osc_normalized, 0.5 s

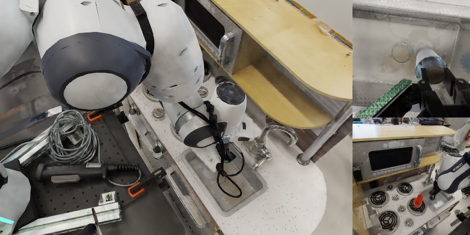R 565 -97 23, -2 0 -100, -19 98 1, 27. Camera 266 -373 883, 26 46 -85, 87 -50 0

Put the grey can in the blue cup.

[0.000, -0.001, -0.001, 0.000, 0.000, 0.000, 1.00]
